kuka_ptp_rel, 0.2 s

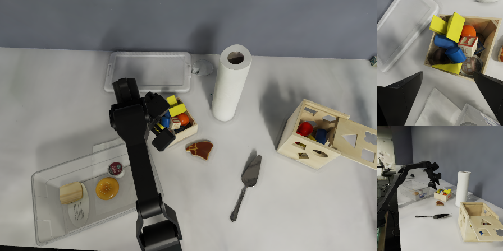R joints 19 126 132 -71 13 60, 496 130 107, 46 -8 -88, -63 -73 -26, 83. Camera 148 -3 779, 45 2 -89, 4 -100 0

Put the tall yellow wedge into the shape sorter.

PTP_REL {A1 -0.68, A2 1.98, A3 -0.11, A4 1.34, A5 -0.77, A6 0.13}
GRIP(80.6)
